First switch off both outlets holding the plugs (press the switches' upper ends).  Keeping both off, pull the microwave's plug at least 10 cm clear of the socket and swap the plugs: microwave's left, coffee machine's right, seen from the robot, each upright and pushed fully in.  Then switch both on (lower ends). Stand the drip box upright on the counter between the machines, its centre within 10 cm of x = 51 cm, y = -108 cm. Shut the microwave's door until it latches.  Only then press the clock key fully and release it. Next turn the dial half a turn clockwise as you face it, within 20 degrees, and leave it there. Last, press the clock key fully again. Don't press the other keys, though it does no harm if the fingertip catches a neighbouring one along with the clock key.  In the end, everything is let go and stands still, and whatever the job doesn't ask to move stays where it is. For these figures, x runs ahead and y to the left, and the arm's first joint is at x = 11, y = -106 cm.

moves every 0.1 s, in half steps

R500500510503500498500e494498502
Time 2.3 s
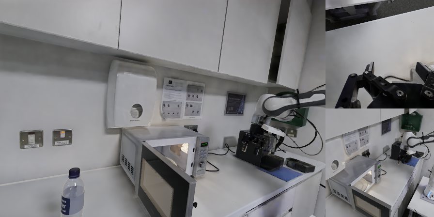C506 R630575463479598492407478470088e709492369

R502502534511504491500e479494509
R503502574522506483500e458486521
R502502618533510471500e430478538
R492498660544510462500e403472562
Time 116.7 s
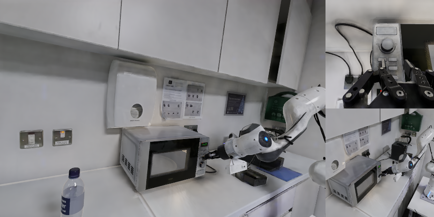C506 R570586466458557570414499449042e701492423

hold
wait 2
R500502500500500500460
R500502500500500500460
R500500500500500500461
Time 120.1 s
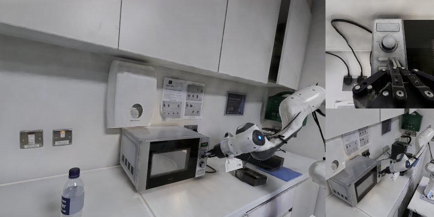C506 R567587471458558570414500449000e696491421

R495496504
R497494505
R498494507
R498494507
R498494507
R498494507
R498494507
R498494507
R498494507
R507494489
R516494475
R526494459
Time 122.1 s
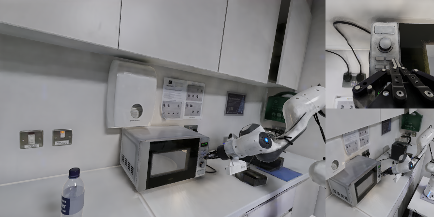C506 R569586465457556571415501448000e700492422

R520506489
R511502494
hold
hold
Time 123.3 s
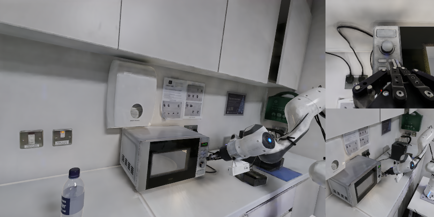C506 R572587463457557570414499448000e703493424

R497500502
R503490490498502497540
R508482481495500497540
R520470461489500493540
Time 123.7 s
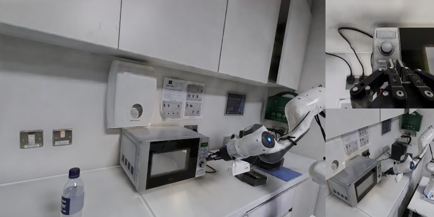C506 R572586462459558570414500450011e703493423

R531458449485498491540
R544450440481496489540
R552446433478496489540
R554454442481494492540
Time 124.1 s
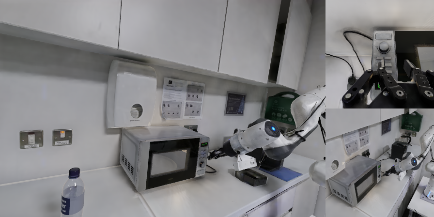C506 R575580453463566566413501451049e709494425

R548464451484494492540
R540480470489494496534
R530490484493496498526
R522496493496496498517
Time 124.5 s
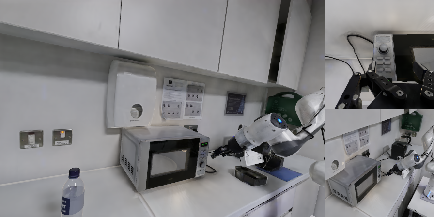C506 R578576448464570562413499450083e716497428

R518498496498496497509
R514498499
R514498499
R513498500
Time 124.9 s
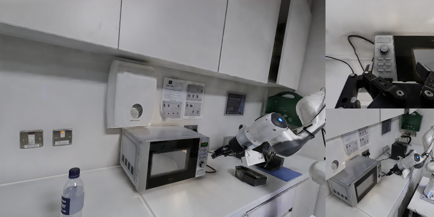C506 R580576448464570561414500449088e717498429

R510498500
R507498499
hold
hold
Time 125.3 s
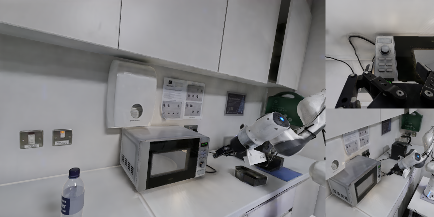C506 R581576448464571560414500449088e719499430

hold
hold
R496502501
R496502501
R496502501
R496502501
R496502501
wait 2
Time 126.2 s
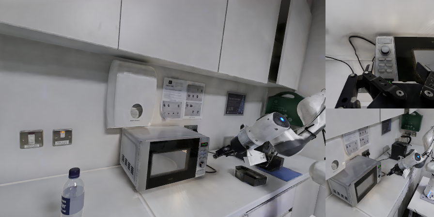C506 R581576448464571560414500448088e719499430

R496498501
R496498501
R496496501
R496496501
R497498500
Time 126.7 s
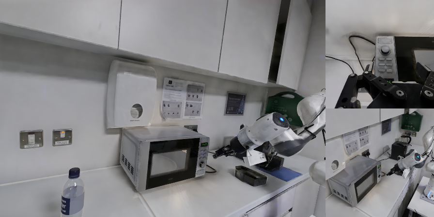C506 R581576448464571561414501449088e719499430

hold
hold
hold
hold
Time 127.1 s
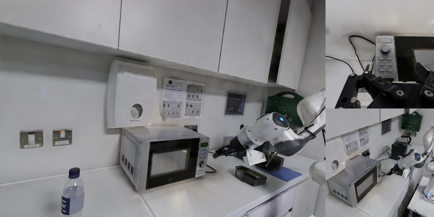C506 R581576448464571561414501449088e719499429

hold
hold
hold
hold
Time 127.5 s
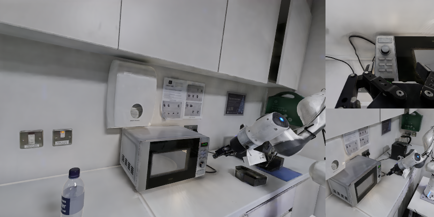C506 R581576448464571561414500449088e718499429

hold
hold
hold
hold
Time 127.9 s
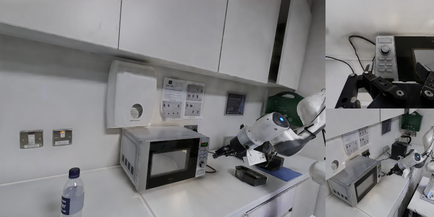C506 R581576448464571561414500449088e718499429

done
